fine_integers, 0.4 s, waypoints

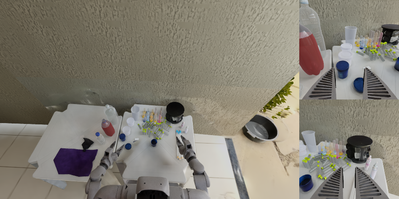R 456 -211 204, 87 21 -45, 25 -97 4, 31. L 406 301 140, 87 -22 -45, -25 -97 0, 75. Camera -72 -3 1317, 64 4 -76, 4 -100 -2
45623,-21102,20432,-25684,-3594,-15837,3135,40620,30056,14028,25467,-3251,15771,7550

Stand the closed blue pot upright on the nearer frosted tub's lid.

59041,-14594,17890,-24852,-7457,-13155,3346,45950,33234,8705,24887,-5574,14369,7684
